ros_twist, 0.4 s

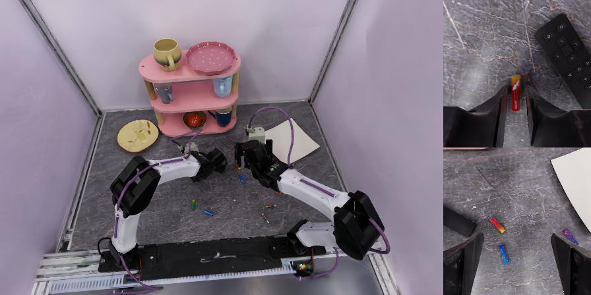R 321 -166 149, 86 1 -50, 2 -100 1, 85. L 324 62 18, 57 33 -76, 48 -88 -2, 21. Camera -176 -25 925, 57 -3 -82, -7 -100 -1

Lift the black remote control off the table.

right_twist: {linear: {x: 0.000, y: 0.000, z: 0.000}, angular: {x: 0.00, y: 0.00, z: 0.00}}
right_gripper: {position: 0.085}
left_twist: {linear: {x: -0.003, y: 0.004, z: 0.078}, angular: {x: 0.00, y: 0.00, z: 0.00}}
left_gripper: {position: 0.022}
